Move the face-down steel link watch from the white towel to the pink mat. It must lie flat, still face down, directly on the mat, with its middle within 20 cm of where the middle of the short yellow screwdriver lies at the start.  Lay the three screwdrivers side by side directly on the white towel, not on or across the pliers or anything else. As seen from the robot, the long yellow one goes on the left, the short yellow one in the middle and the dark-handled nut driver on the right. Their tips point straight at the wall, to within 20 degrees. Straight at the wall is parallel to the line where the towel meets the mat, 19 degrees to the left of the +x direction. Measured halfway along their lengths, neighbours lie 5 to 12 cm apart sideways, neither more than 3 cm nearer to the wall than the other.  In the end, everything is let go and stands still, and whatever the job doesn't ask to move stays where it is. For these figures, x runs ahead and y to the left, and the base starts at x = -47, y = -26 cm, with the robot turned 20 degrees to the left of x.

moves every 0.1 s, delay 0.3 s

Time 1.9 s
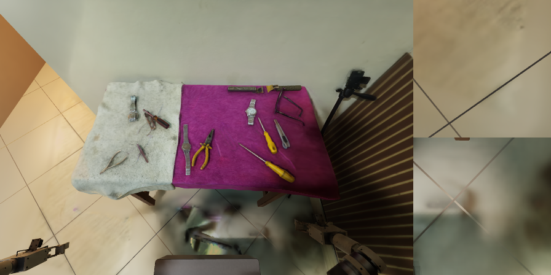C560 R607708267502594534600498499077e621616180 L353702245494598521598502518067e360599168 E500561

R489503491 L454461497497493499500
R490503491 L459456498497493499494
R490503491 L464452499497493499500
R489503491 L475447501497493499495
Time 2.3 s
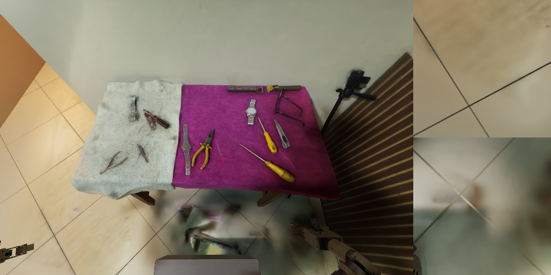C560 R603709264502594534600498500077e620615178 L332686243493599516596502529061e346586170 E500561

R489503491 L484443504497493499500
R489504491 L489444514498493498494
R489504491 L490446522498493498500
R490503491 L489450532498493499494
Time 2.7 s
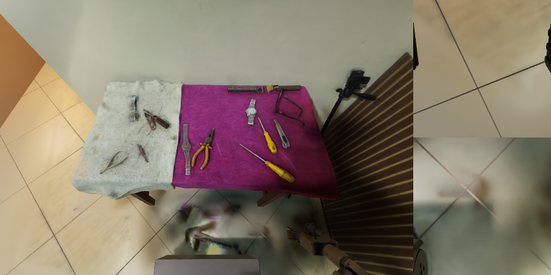C560 R598710260502594534600498500077e617615175 L321664243494599510592502540055e338576174 E500561

R490503491 L487455540498493499500
R490503492 L486460545498493498495
R491502492 L486464548498493498500
R492502492 L486468550498493499495
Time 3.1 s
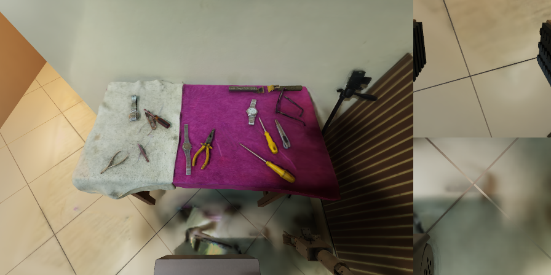C560 R594712256502594534600498500077e614614173 L316642255496600505587501550049e331568189 E500561

R492502493 L486470551498493499500
R493502494 L487476545498494499495
R494502495 L489481538498495499500
R497501497 L494490519
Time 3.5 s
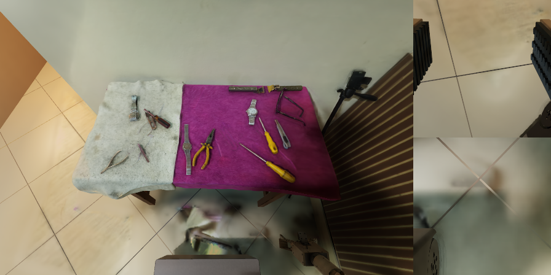C560 R591712253502594534600498500077e612613171 L310629276499600502581500559044e326554211 E500561

L497497504
hold
hold
hold
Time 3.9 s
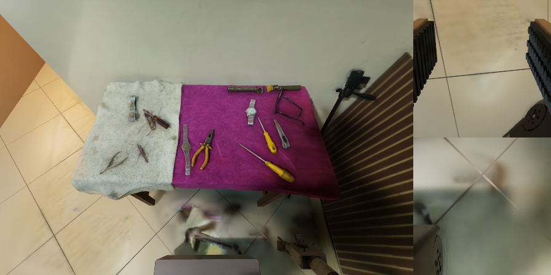C560 R589713252502594534600498500077e611613170 L307624285500600500578500563041e327541225 E500561

B501498495
B501496489
B502494484
B503493482
B504492480
B504491479
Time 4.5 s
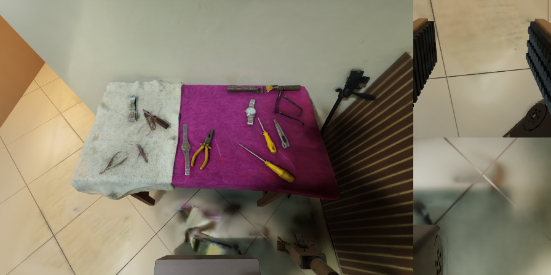C560 R590713251502594534600498499077e611613169 L308624286500600500578500562041e328541227 E500561

B504491478
B504491478
B504492478
B504492478
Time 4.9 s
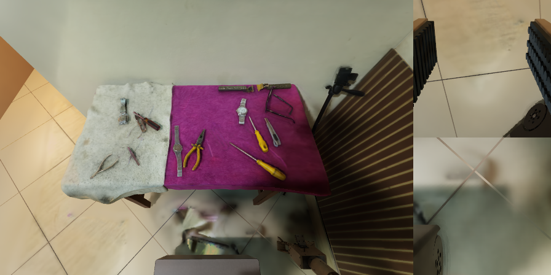C561 R584714251502594534600498499077e605614169 L302625285500600500578500562041e321542225 E500561

B504492479
B504492479
B504491479
B504491479
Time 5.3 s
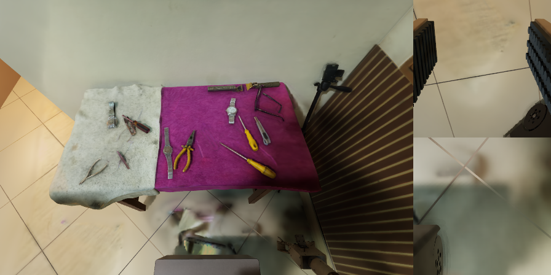C561 R582719249502594534600498499077e603619167 L300630285500600500578500562041e320547224 E500561

B504491478
B504492478
B504492478
B504492478
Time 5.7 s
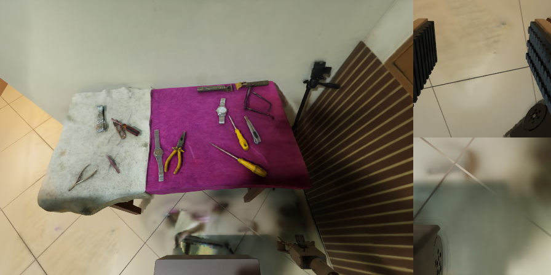C560 R586713251503594534600498499077e607613169 L305624287500600500579500562041e324541227 E500561

B504492479
B504491479
B504491479
B504491479
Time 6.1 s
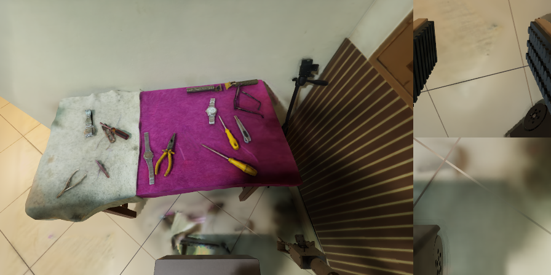C560 R584715250503594534600498499077e605615168 L302626286500600500578500562041e321543226 E500561

B504492478
B504492478
B504492478
B504492478
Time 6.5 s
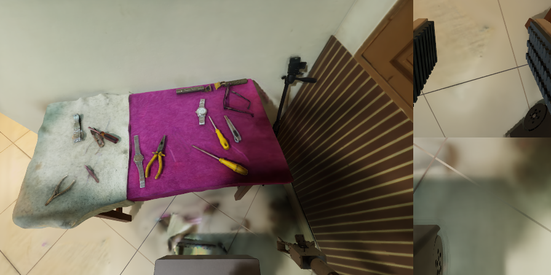C560 R584713251502594534600498499077e605613169 L302624286500600500578500562041e322541226 E500561

B504492479
B504492479
B504492479
B504492479
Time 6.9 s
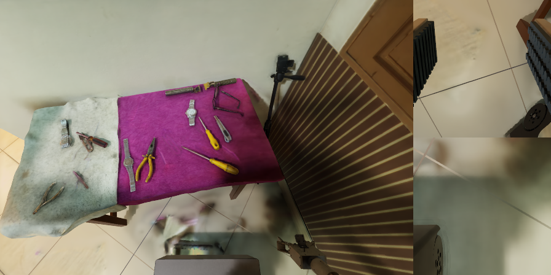C561 R585714250502594534600498499077e606613168 L304625285500600500578500562041e323542225 E500561

B504492478
B504492478
B504492478
B504492478
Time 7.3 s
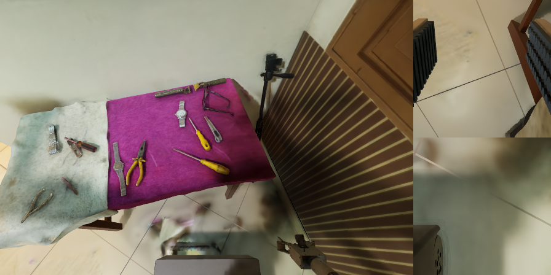C560 R585714249503594534600498498077e606614167 L304625287500600500579500562041e323542227 E500561

B504492479
B504492479
B504492479
B504492478
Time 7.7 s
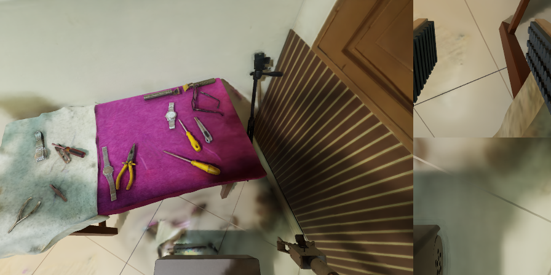C561 R581719248503594534600498498077e602619166 L300630285500600500579500562041e319547225 E500561

B504492478
B504492478
B504492478
B504491479
